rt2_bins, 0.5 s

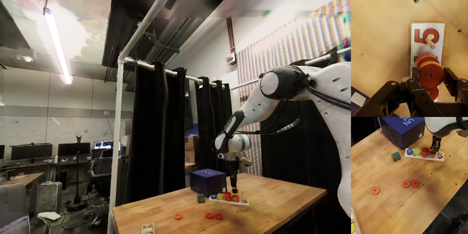R 575 -132 68, 0 0 -100, -68 74 0, 35. Camera -84 503 379, 90 -40 14, -40 -92 -5

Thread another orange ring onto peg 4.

0 126 129 118 128 128 128 255
